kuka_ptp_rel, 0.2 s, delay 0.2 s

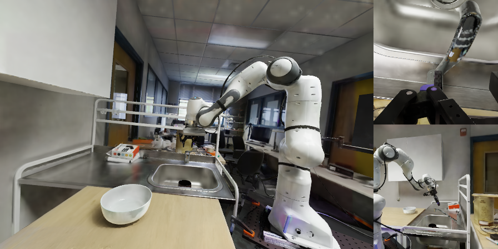R joints 7 1 -9 -129 -30 143 68, 586 -75 185, 26 -32 -91, 75 66 -2, 55. Camera 90 731 383, 54 -84 -5, -83 -54 9

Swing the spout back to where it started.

PTP_REL {A1 -0.45, A2 2.53, A3 -0.54, A4 -0.04, A5 -0.79, A6 2.56, A7 0.25}
GRIP(55.3)
